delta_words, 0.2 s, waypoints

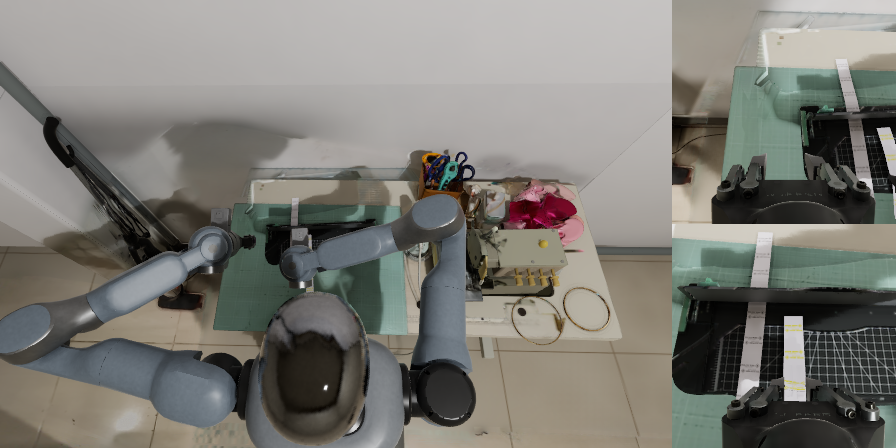R -115 1127 443, -2 91 42, 100 -1 6, 22. L -298 1025 459, 1 89 45, 100 0 -2, 43. Camera 1157, -2 89 45, 100 2 0

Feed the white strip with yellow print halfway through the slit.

R away 20 tipaway 0 close 22 L right 0 open 1
